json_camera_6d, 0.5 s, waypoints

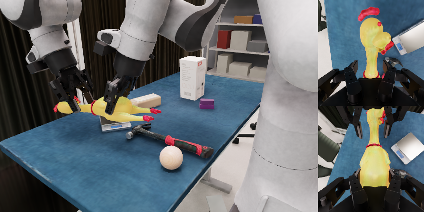R -118 -3 626, -35 81 47, 33 -36 87, 57. L -221 -7 663, 38 90 23, 32 -36 87, 58. Camera 390, 0 -92 -38
{"right": {"position": [-0.118, -0.003, 0.626], "rotation": [-0.877, -0.459, 0.144, 0.332, -0.362, 0.871], "gripper": 0.057}, "left": {"position": [-0.221, -0.007, 0.663], "rotation": [-0.866, 0.258, 0.429, 0.324, -0.364, 0.873], "gripper": 0.058}}

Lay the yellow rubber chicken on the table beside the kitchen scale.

{"right": {"position": [-0.117, -0.002, 0.627], "rotation": [-0.877, -0.459, 0.144, 0.333, -0.362, 0.871], "gripper": 0.017}, "left": {"position": [-0.220, -0.005, 0.668], "rotation": [-0.859, 0.259, 0.442, 0.337, -0.364, 0.868], "gripper": 0.018}}
